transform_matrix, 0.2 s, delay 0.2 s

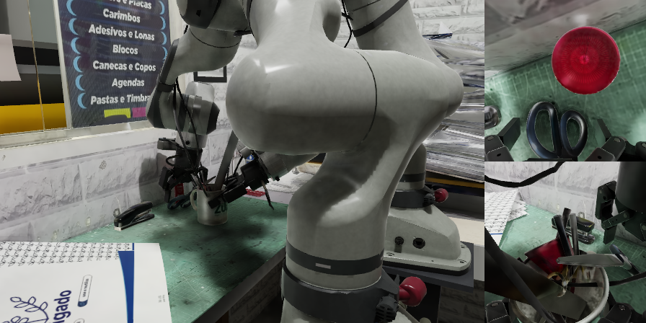R 463 -169 64, 69 54 -48, 61 -79 0, 82. L 593 -199 33, 21 5 -98, -33 -94 -12, 87. Camera -121 631 372, 50 -84 -20, -86 -51 0
right matrix: 0.377 0.612 0.695 0.463 0.289 -0.790 0.540 -0.169 0.880 -0.003 -0.475 0.064; gripper: 0.082
left matrix: 0.920 -0.331 0.212 0.593 -0.349 -0.935 0.055 -0.199 0.180 -0.124 -0.976 0.033; gripper: 0.087

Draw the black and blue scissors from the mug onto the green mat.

right matrix: 0.377 0.613 0.695 0.463 0.288 -0.790 0.541 -0.169 0.880 -0.004 -0.475 0.064; gripper: 0.042
left matrix: 0.918 -0.334 0.214 0.596 -0.352 -0.934 0.052 -0.200 0.182 -0.123 -0.975 0.018; gripper: 0.088
